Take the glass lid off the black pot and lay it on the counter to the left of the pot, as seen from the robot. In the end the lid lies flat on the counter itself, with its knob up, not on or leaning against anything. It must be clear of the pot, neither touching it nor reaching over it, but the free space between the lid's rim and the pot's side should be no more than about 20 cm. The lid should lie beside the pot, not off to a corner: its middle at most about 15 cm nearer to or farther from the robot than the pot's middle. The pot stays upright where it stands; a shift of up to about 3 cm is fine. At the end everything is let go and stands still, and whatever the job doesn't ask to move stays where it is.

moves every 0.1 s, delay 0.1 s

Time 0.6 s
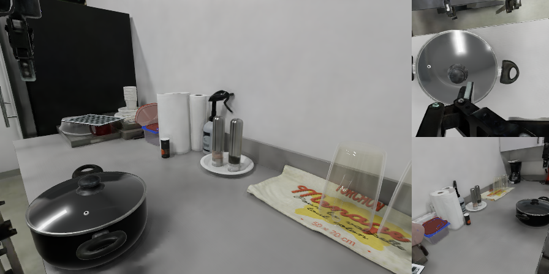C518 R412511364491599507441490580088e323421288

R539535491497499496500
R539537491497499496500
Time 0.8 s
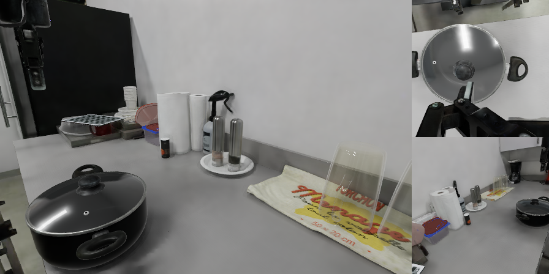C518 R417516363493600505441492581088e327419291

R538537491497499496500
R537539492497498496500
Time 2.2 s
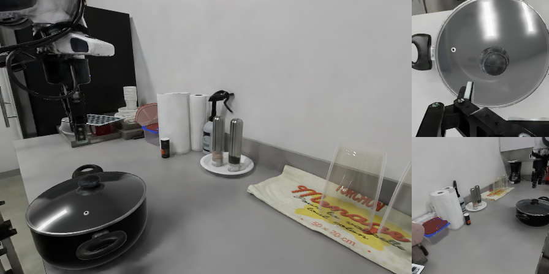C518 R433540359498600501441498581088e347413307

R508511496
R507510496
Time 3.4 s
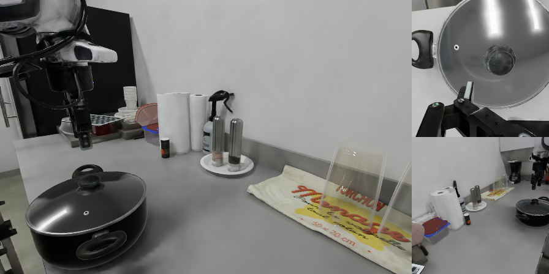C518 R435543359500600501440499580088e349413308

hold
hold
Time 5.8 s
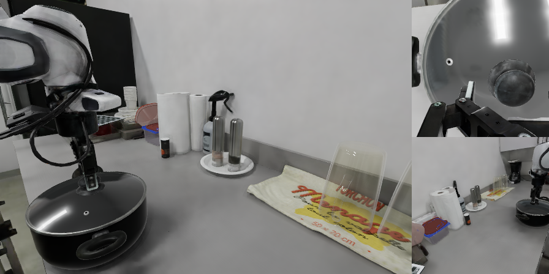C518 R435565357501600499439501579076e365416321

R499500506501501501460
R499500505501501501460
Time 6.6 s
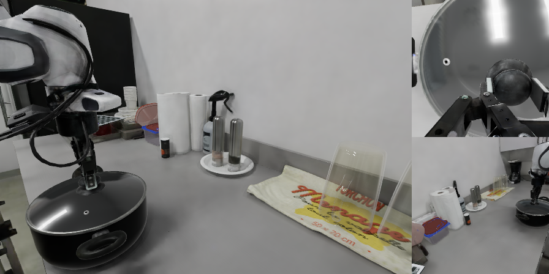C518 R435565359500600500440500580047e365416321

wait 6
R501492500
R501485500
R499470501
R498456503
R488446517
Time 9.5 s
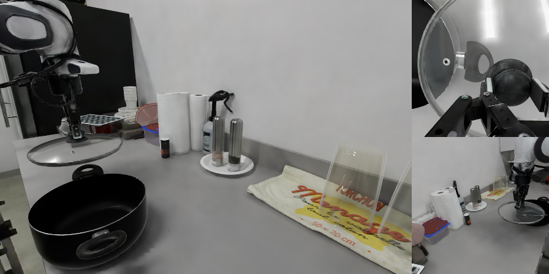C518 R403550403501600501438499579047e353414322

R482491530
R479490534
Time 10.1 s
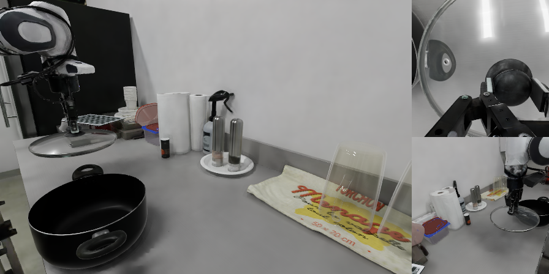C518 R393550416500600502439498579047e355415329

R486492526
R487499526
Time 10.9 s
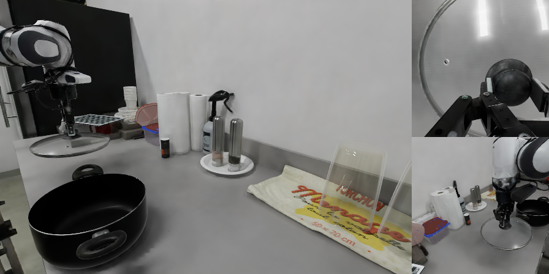C518 R380561431498600500439499579047e361421344

R506527512
R510528509501501497490
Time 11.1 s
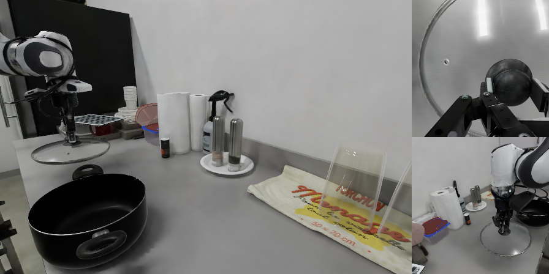C518 R379567433497600499439499579047e363423349

R511533507501501497490
R510523506501501497490
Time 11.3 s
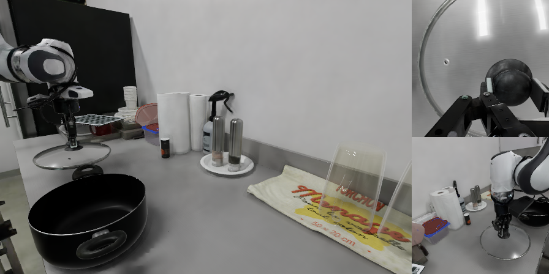C518 R380573433497600499440499580047e366426353

R509523506501500497490
R509520507502500497490
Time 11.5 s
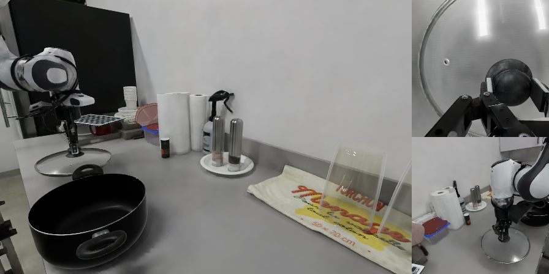C518 R380579433497600498440499580047e367429356

R509518507502500497490
R509515506502500497490
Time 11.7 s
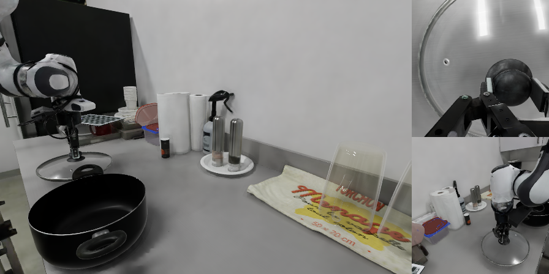C518 R380583433497600499440499580047e369431359

R509512506502500497490
R509508506502500497490
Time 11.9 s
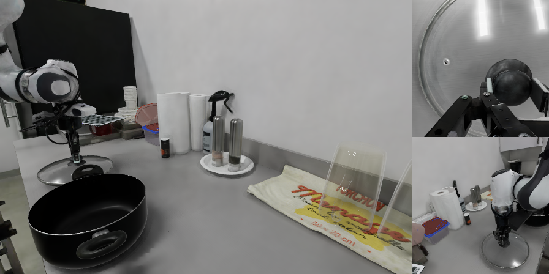C518 R380587433497600499440499580047e370433361

R509504506502500497490
R508501506502500497490
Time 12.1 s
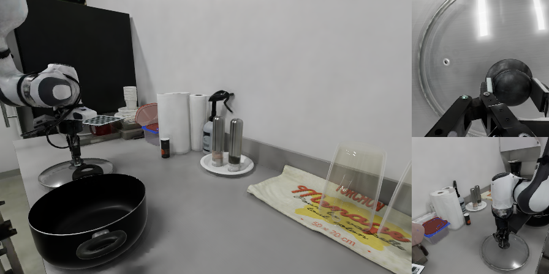C518 R380589433497600499440499580047e370435363

R508500506502500497490
R508498505502500497490
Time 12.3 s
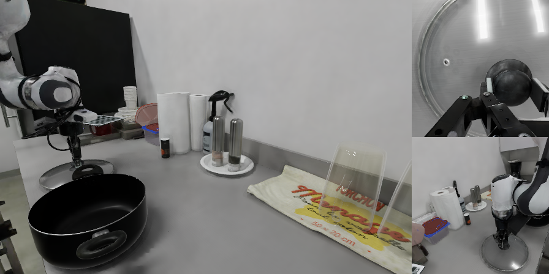C518 R380590433497600499440499580047e370435364

R508499505501500497490
R508501504501500497490
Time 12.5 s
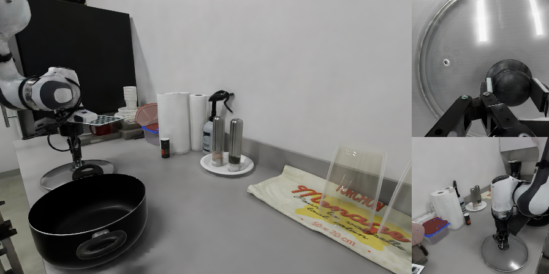C518 R380590433498600499440499580047e370436364

R508501504501500497490
R507501503
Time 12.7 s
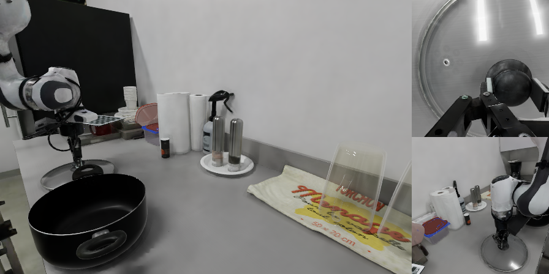C518 R380590434498600499440499580047e370436364

R507501502
R507501502
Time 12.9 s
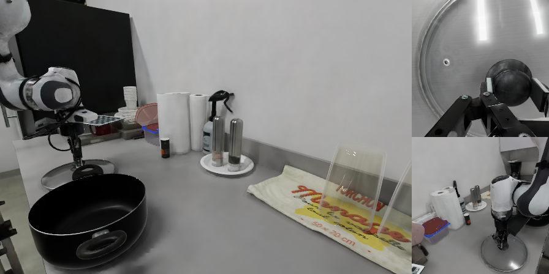C518 R380590434498600499440500580047e370436364

R507501501
R507501501
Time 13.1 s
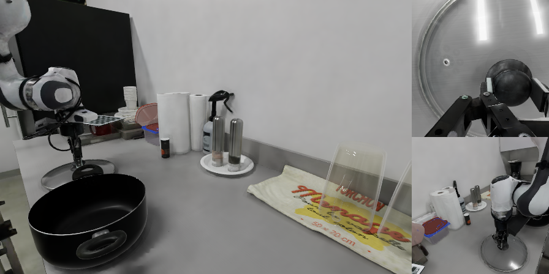C518 R381590434499600499440500580047e370436365

R506501501
R505501500
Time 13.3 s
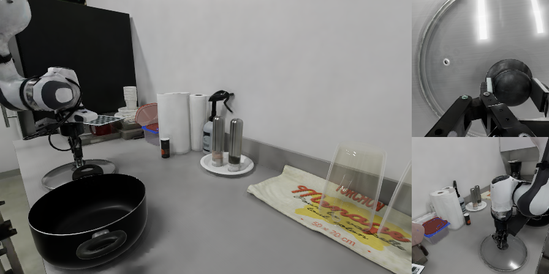C518 R381590434499600500440500580047e370436365

R504501500
R503501499
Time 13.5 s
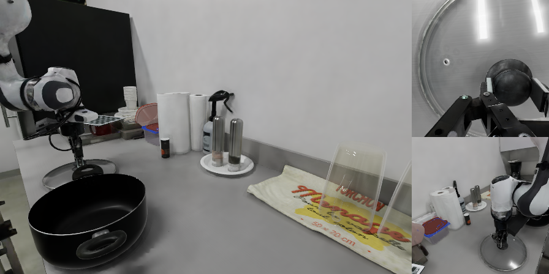C518 R382590435500600500440500580047e370436365

R502501499
hold
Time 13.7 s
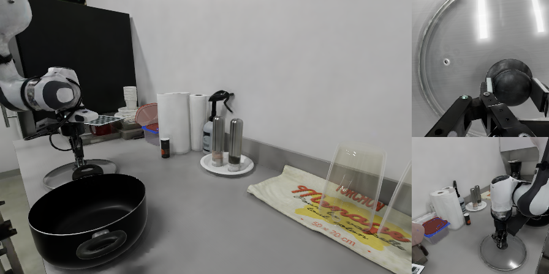C518 R382590435500600500440500580047e370436365

hold
R500500499500500500540
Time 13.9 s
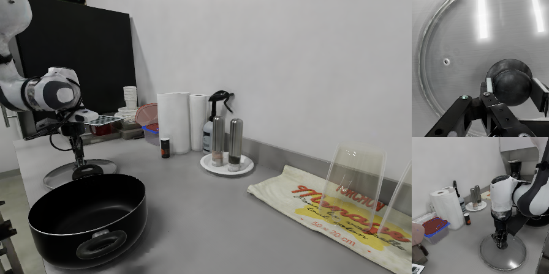C518 R382590435500600500440500580047e370436365

R500499499500500500540
R500498499500500500540
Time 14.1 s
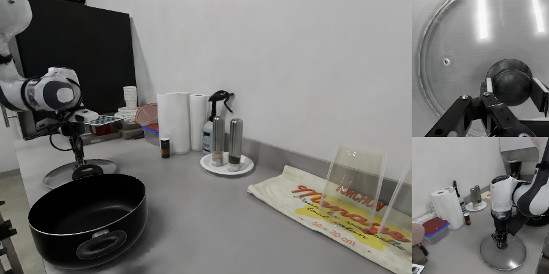C518 R382591434500600500440500580055e370436365

R499495500500500500534
R498486501501500500525
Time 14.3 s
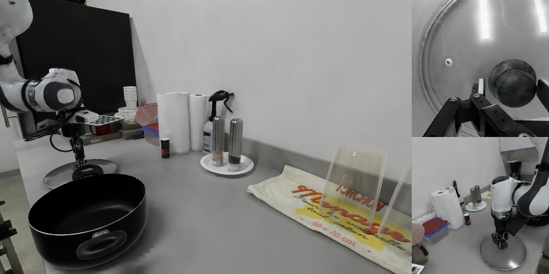C518 R383591434500600500440501580073e370436365

R497479502501500500516
R497464501501500501507
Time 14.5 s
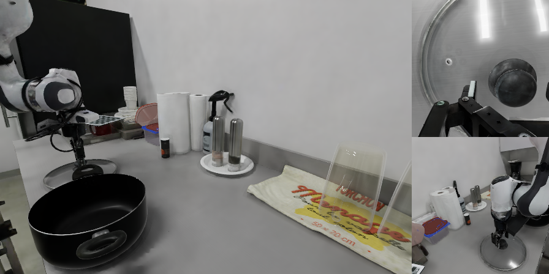C518 R383591435500600500440500580089e370436365

R496450499
R495438496
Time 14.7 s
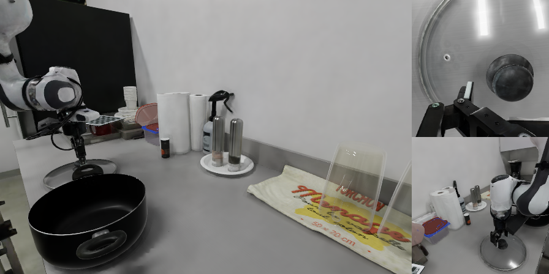C518 R383588437501600502440499580088e370435363

R494431491
R493435487498499501500
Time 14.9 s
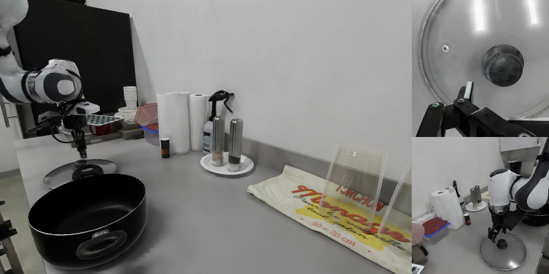C518 R384580439501600503441499581088e369431359

R492442483497498502500
R491459481497498502500
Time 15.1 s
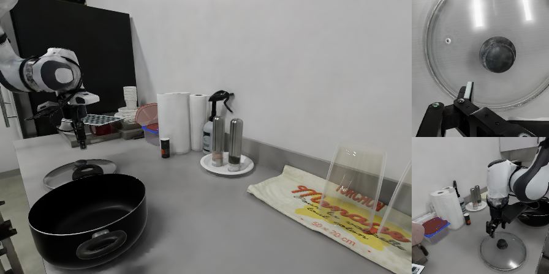C518 R384572439502600503441499581088e366428355

R491474481497498502500
R491484482497498503500
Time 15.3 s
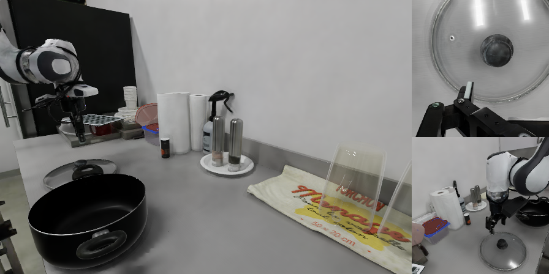C518 R384568439503600502441500581088e365426352

R490489483497498503500
R491490484498498503500
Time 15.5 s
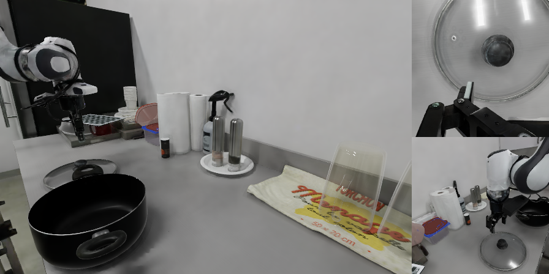C518 R384568438503600502441500581088e365425352

R491489486498498503500
R493489488499498502500
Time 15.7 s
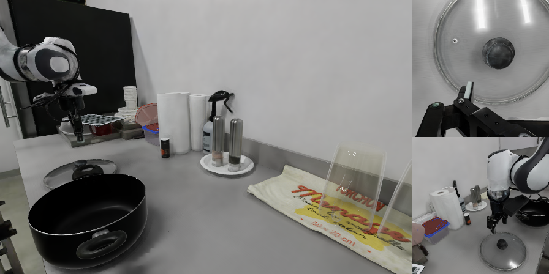C518 R383568437501600501441500581088e365425351

R496490491
R498494495
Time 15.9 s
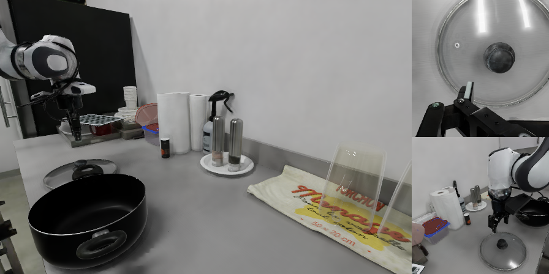C518 R382566435500600500440500580088e364424349

R499498497
hold
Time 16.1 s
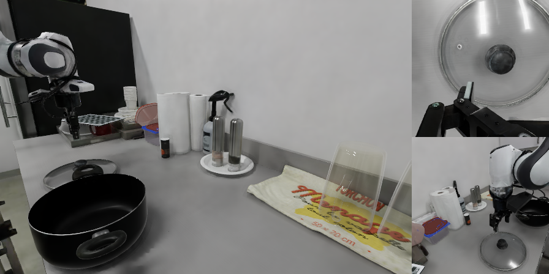C518 R382565434500600501440500580088e363423348

R500502502
R500502503
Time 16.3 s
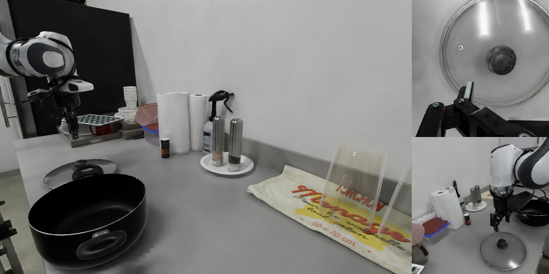C518 R382565434500600500440500580088e363423348

R501502503
R501502503
R501502503
R500502503
R500502503
R500502503
R500502503
R500502503
R500502503
R501502504
R501501503
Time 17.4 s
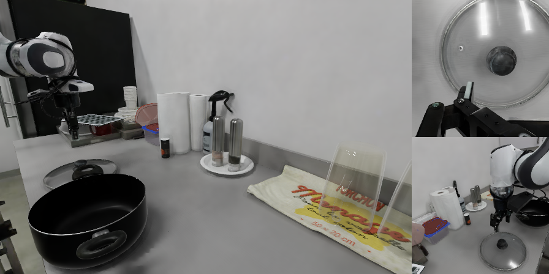C518 R382565434500600500440500580088e363423348

R501501503
R500500501
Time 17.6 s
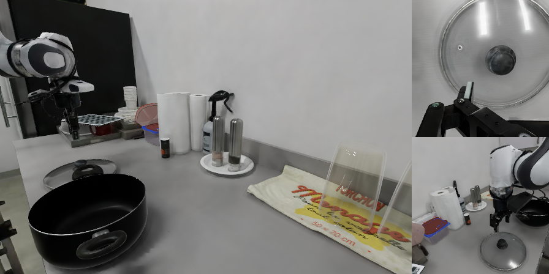C518 R382566434500600500440500580088e363423348

hold
hold
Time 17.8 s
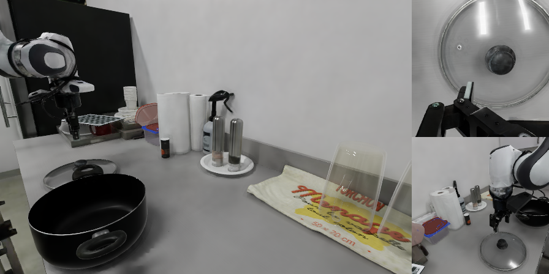C518 R382566434500600500440500580088e364423348

hold
hold
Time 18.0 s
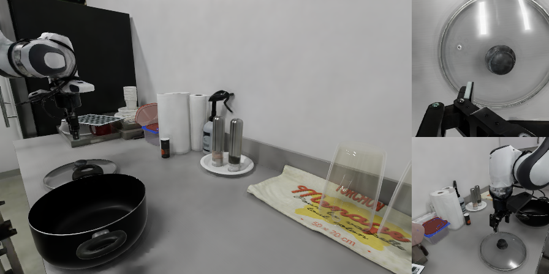C518 R382566434500600500440500580088e364423348

hold
hold
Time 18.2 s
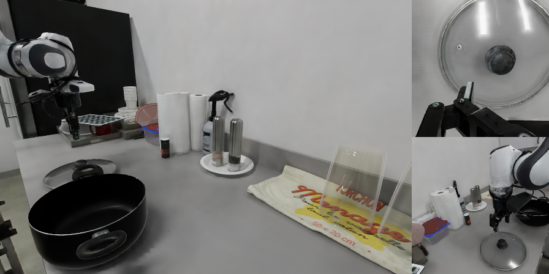C518 R382566434500600500440500580088e364423348

hold
hold
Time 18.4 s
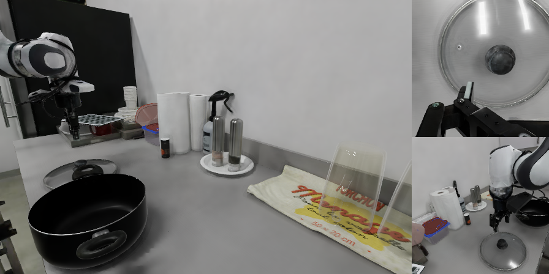C518 R382566434500600500440500580088e364423348

hold
hold
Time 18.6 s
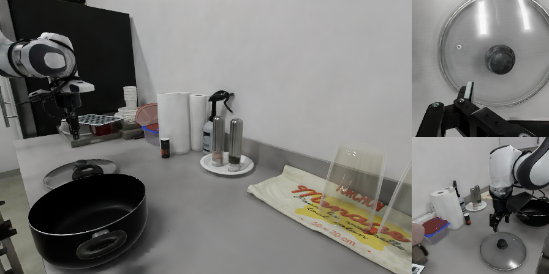C518 R382566435500600501440500580088e364423348

hold
hold
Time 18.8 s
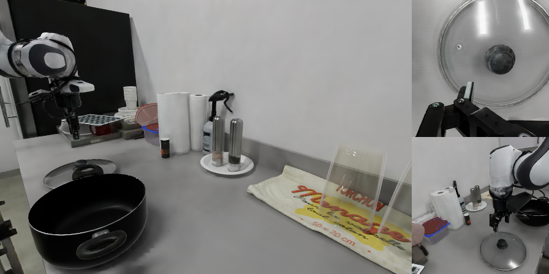C518 R382566435500600501440499580088e364423348

done
